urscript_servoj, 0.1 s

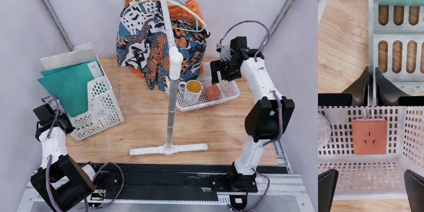R joints 2 112 108 -58 -6 -11, 452 -278 170, 46 13 -88, 26 -97 0, 76. L joints 37 63 38 -25 7 8, 225 462 85, 55 30 -78, 47 -88 -1, 3. Camera -111 12 858, 51 2 -86, 2 -100 -1
servoj([0.0324, 1.9519, 1.8840, -1.0093, -0.1124, -0.1998]) # right
rq_move(22) # right
servoj([0.6544, 1.1057, 0.6559, -0.4440, 0.1151, 0.1309]) # left
rq_move(245) # left

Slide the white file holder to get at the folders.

rq_move(21) # right
servoj([0.4356, 0.9561, 0.6376, -0.4595, -0.1976, -0.3048]) # left
rq_move(255) # left
